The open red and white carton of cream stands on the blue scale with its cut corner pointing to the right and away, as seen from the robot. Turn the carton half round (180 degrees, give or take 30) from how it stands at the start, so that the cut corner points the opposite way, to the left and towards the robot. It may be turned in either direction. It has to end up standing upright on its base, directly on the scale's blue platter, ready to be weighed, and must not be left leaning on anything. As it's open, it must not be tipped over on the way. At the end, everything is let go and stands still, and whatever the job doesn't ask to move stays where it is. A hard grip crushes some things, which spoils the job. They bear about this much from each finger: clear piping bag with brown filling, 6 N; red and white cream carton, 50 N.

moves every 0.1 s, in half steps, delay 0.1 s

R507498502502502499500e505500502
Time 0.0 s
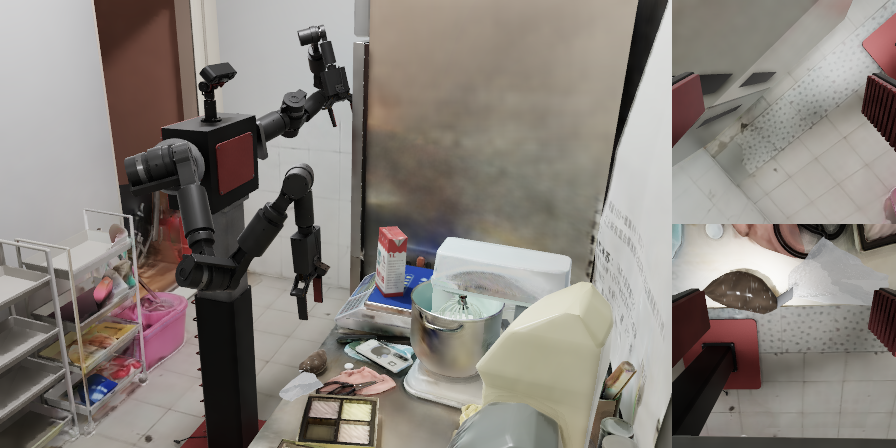C520 R484682584506600499463501407087e430652577 L511608831525596490413518455087e488573898

R527496505505512496500e514496510
R554490512509522495500e531492521
R576482521515530494500e549484533
R595476533519536493500e562478546
R608470545521540494500e572468557
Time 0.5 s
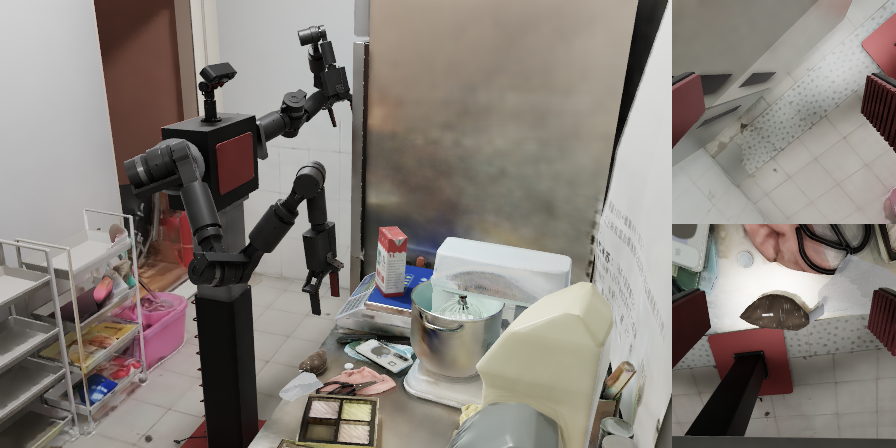C520 R496679588509599506448510415087e438649582 L511608831525596490412518455087e488573898

R617466557523542498500e580456566
R619462569522542502500e583444574
R616458583521540505500e581432581
R608456597518538508500e575422588
R596452610513534512500e568410592
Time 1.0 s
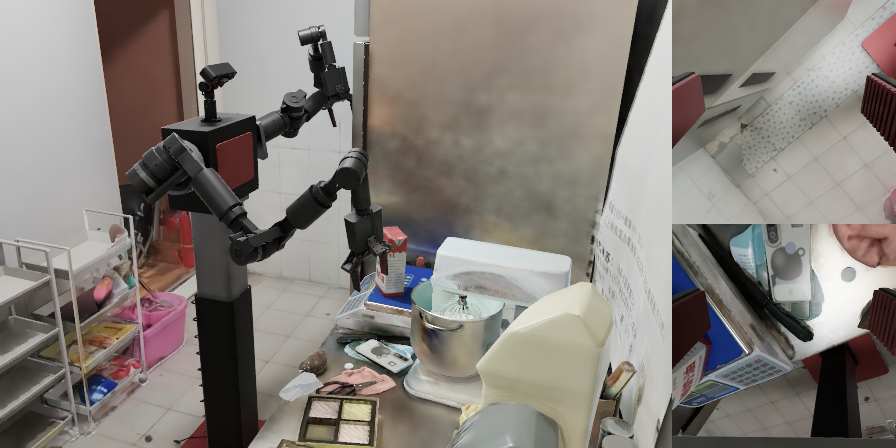C520 R526670606513597520419522446087e457635601 L511608831525596490412518455087e488573898

R581448617507528512500e559402596
R565446619500524513500e545398594
R549446614494520513500e533396590
R533448607488516509500e519398587
R521450597485514506500e509408582
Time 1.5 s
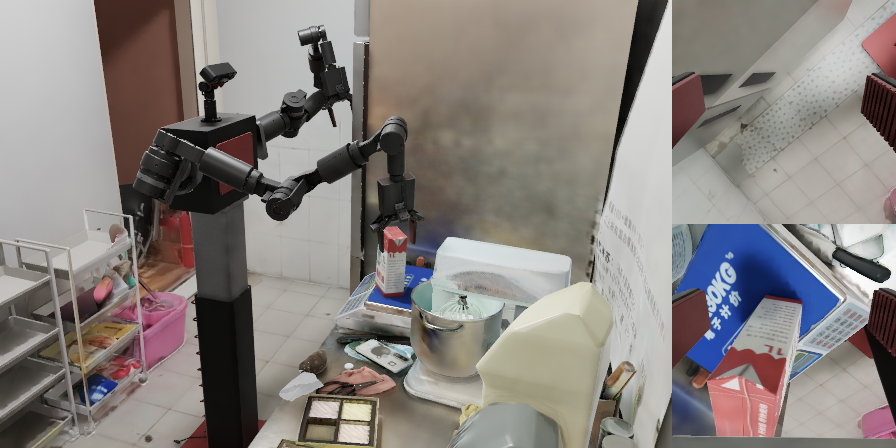C520 R544656636507598518406512469087e470609624 L511608831525596490412518455087e488573898

R511452583484510504500e501412572
R503458567484508504500e494422560
R500466551485506501500e492438548
R498474535489504500500e492460535
R499486520493502498500e495478521
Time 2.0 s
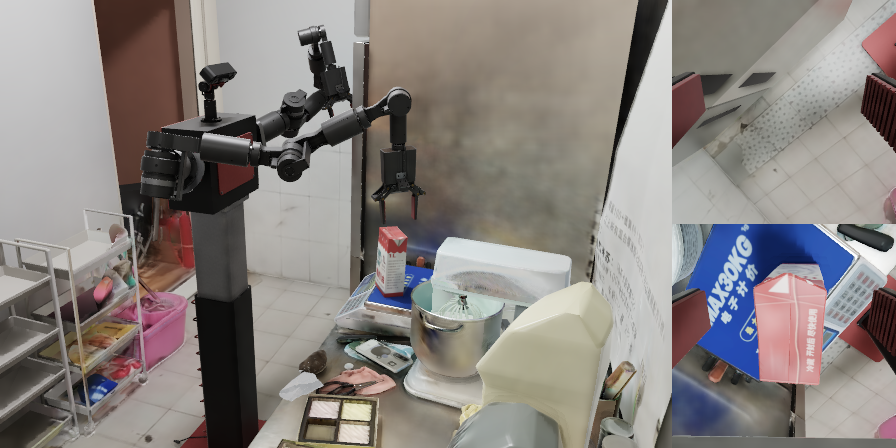C520 R545645654505600504403506476087e470590640 L511608831525596490412518455087e488573898

R500498506e498496507
R502504499
R501506497
R501504497
R501504497
R501504497
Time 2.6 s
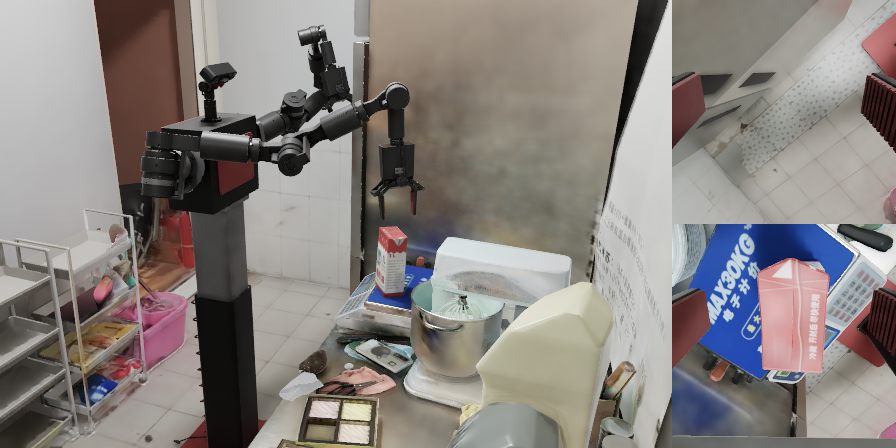C520 R545643656506600502403506476087e469587643 L511608831525596490412518455087e488573898

R499504498
hold
hold
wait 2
R498510507501500502500
R498520511
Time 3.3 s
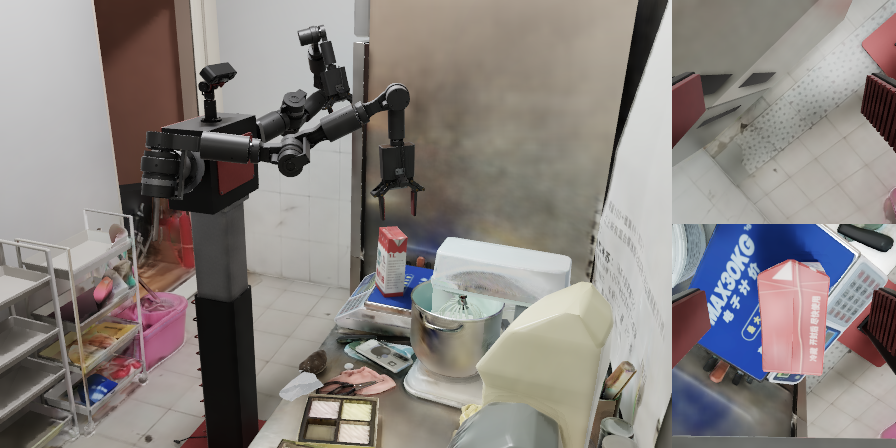C520 R545644656506600502403506477087e469588643 L511608831525596490412518455087e488573898

R497522516499500503500
R495526517500498504500e498498507
R495526515
R496524512499500503500
R496526512e498494505
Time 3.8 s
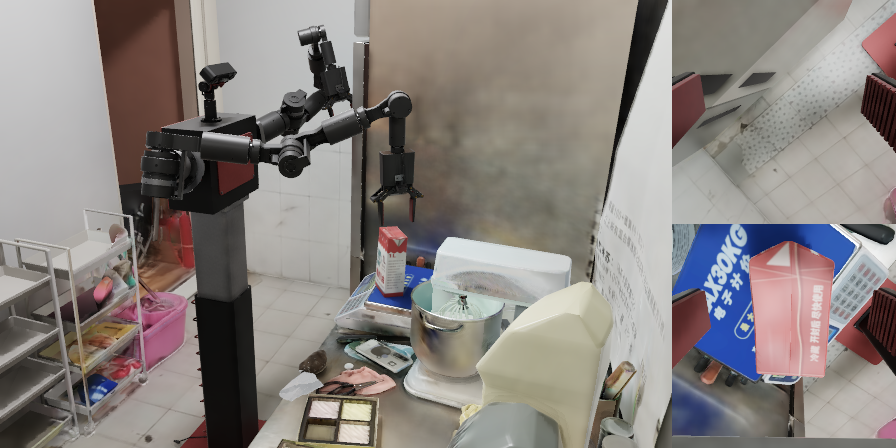C520 R545650659503600502403503476087e469589644 L511608831525596490412518455087e488573898

R496524512500500504500
R496526512e498486505
R495524510499498503500
R496526508499500503500e498496505
R495526510
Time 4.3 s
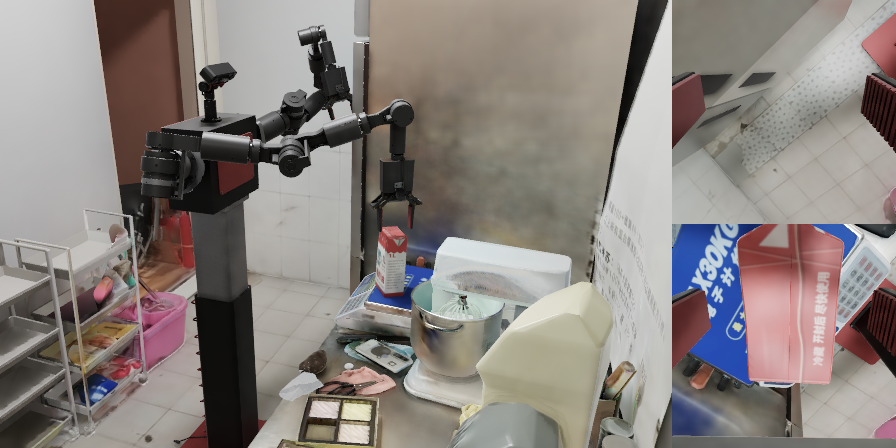C520 R544657662501600501403501476087e469589646 L511608831525596490412518455087e488573898

R496526508499500503500
R498528505e500496504
R496526506
R500516504
R497518503501500502495e501494502
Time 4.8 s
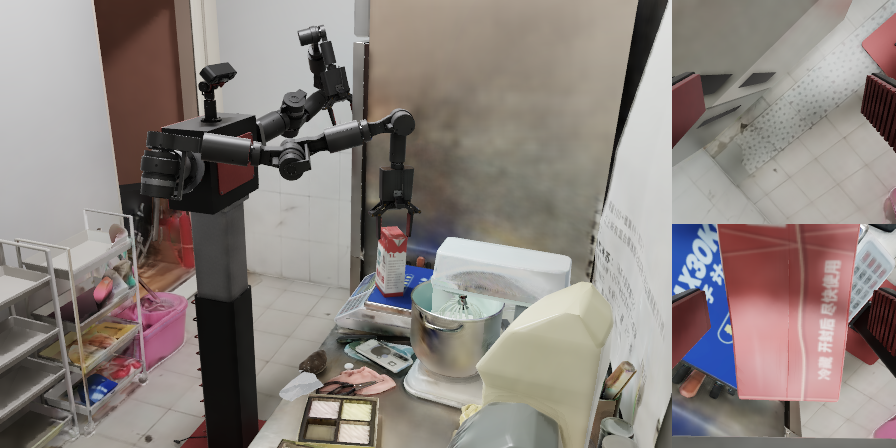C520 R543663664499600500403499477087e468591646 L511608831525596490412518455087e488573898

R496518501501500502495e500494500
R498520501499500503495e501496502
R498518501499500503490e500492504
R497510503501498502490
R499504503500500500490
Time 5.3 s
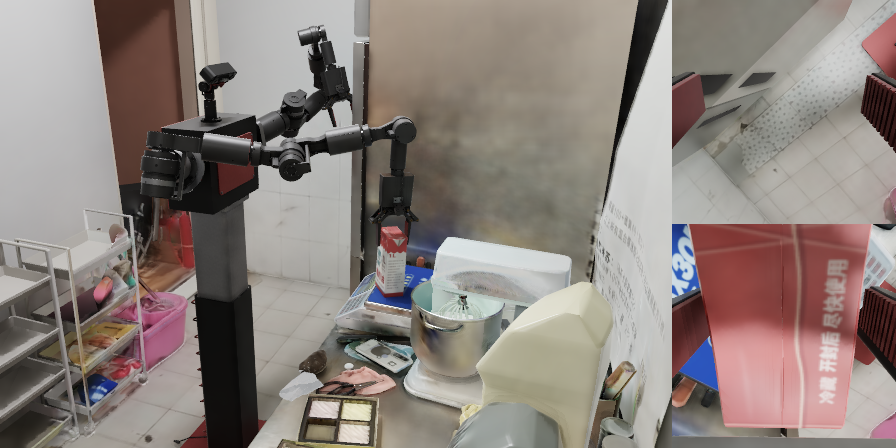C520 R542668664497600500403497477077e468591647 L511608831525596490412518455087e488573898

R500502500500500500490
R500500500500500500490
R500500500500500500490
R500500500500500500490
R500500500500500500490
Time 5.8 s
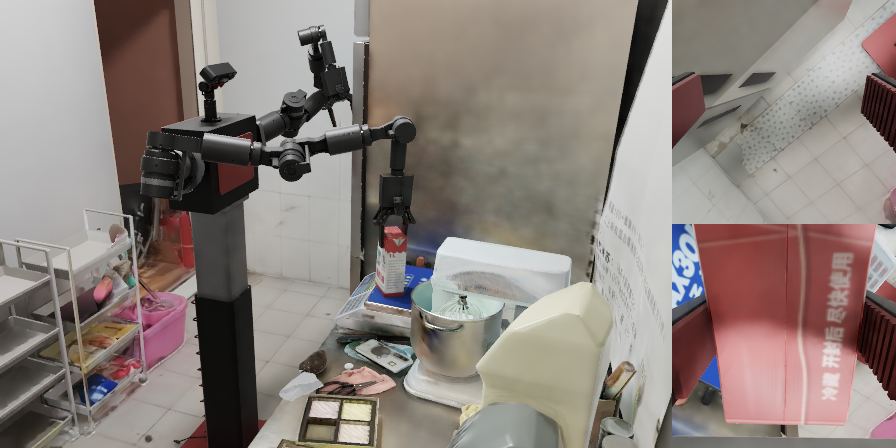C520 R543668665497600500403498476060e468591647 L511608831525596490412518455087e488573898

R500500500500500500490
R500500500500500500490
R500500500500500500495
R500500500500500500495
R500500500500500500495
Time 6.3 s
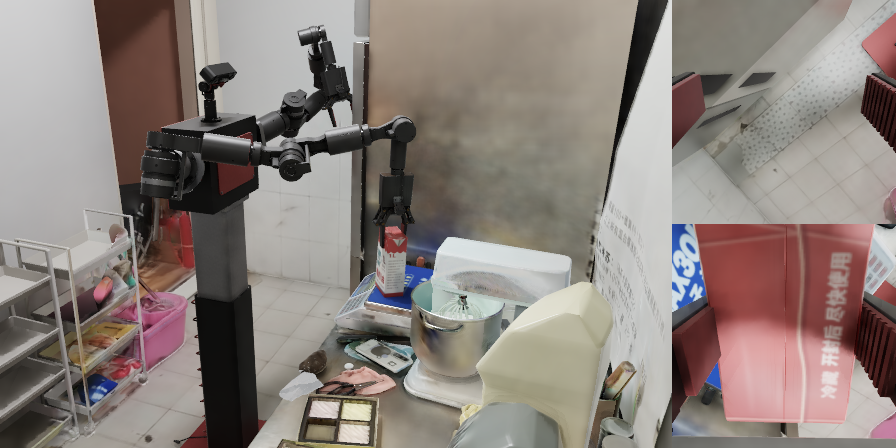C520 R543668664497600500403497476056e468591647 L511608831525596490412518455087e488573898

R502498499500500500505
R503488497501500497500
R507480495500500496500e501526497
R516476490500500496500
R522468485502500495500
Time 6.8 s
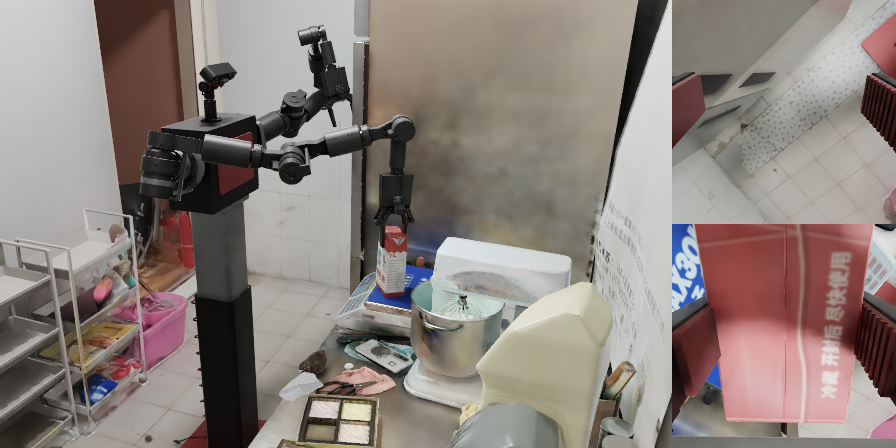C520 R543666664498600500403498476056e468593647 L511608831525596490412518455087e488573898

R517476489e501480491
R505492496
Re501504497
hold
hold
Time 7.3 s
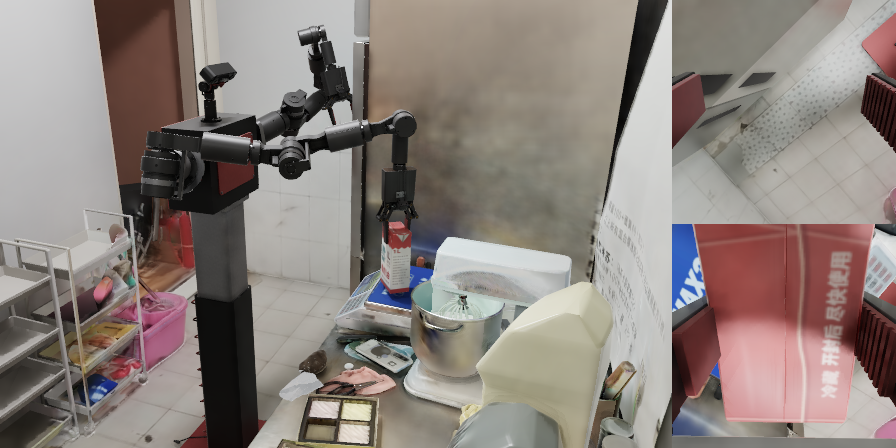C520 R545663662500600501403501476056e469590645 L511608831525596490412518455087e488573898

hold
hold
R502498499499484498500
R504500499499468498500
R502502499500450500500e500490496
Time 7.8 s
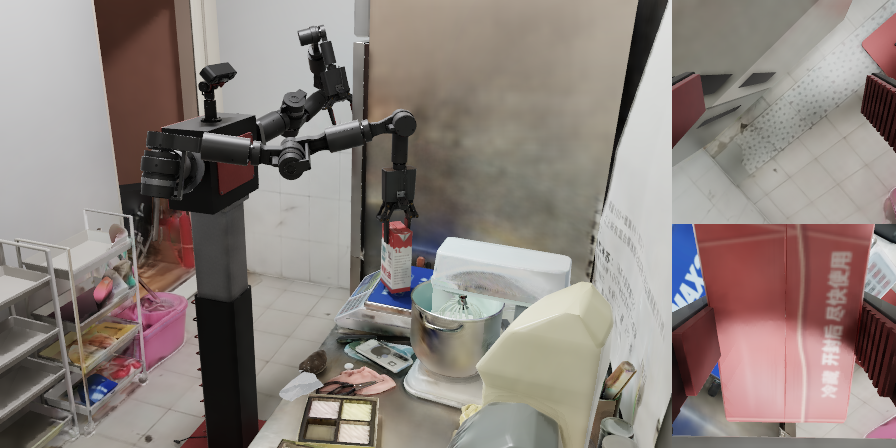C520 R545663662501600501406501467056e469590645 L511608831525596490412518455087e488573898

R498500501500434500500
R500498500499422498500
R500500500497410499500
R500500500497406499500
R502498499499406498500
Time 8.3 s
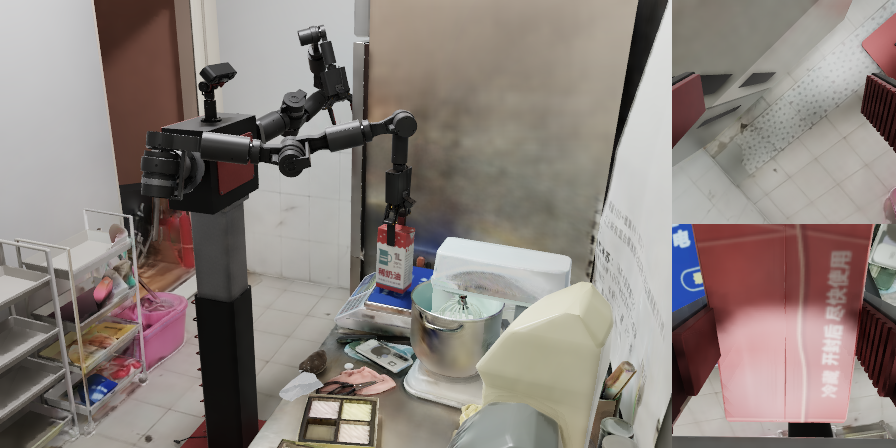C520 R545663662500600501454501411056e469589644 L511608831525596490412518455087e488573898

R502500499499408498500
R500500500499408498500
R499500498500408500500
R499500498497408499500e500486494
R499500498497408499500e500498496
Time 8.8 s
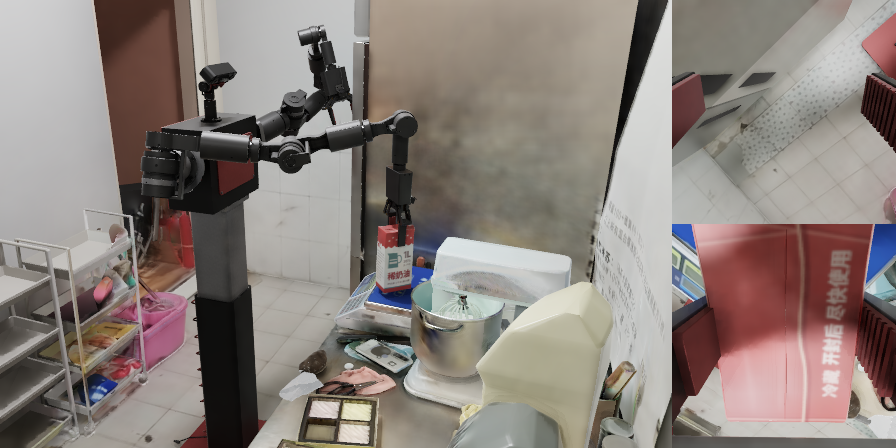C520 R545663662500600501545501410056e469588643 L511608831525596490412518455087e488573898

R501500497499406498500
R500500500500420500500
R500500500499432498500
R500504500500452500500e501506497
R500510500498474501500e500496500
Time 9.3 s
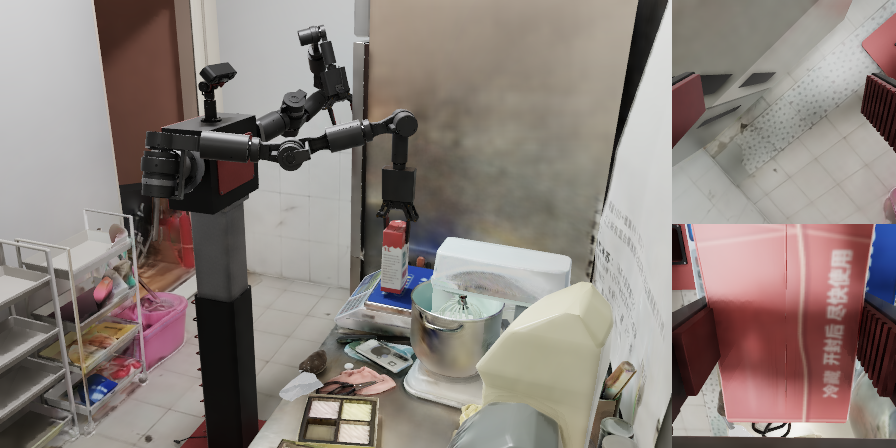C520 R545663662501600501595500468056e469588642 L511608831525596490412518455087e488573898

R499508503500480500500
R499506503500486500500
R497506499500480500500
R500506500500466500500
R500506500500464500500e499480496
